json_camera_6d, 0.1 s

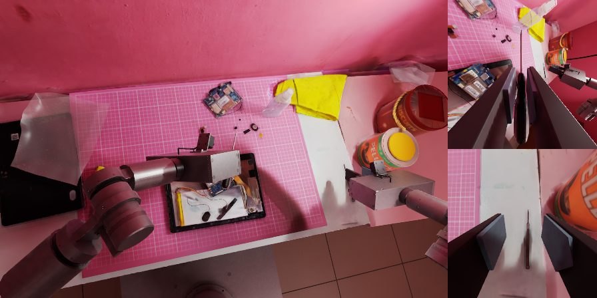R 349 65 761, -25 -23 94, 97 -12 23, 41. L 7 19 613, 58 -10 81, 81 -3 -59, 11. Camera 743, 17 -25 -95
{"right": {"position": [0.349, 0.065, 0.761], "rotation": [-0.059, -0.967, -0.248, 0.967, -0.117, 0.228], "gripper": 0.041}, "left": {"position": [0.007, 0.019, 0.613], "rotation": [-0.082, -0.995, -0.061, 0.808, -0.030, -0.588], "gripper": 0.011}}

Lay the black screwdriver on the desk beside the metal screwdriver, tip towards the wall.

{"right": {"position": [0.264, 0.066, 0.749], "rotation": [0.053, -0.984, -0.169, 0.891, -0.030, 0.452], "gripper": 0.041}, "left": {"position": [0.007, 0.019, 0.613], "rotation": [-0.082, -0.995, -0.061, 0.808, -0.030, -0.588], "gripper": 0.000}}
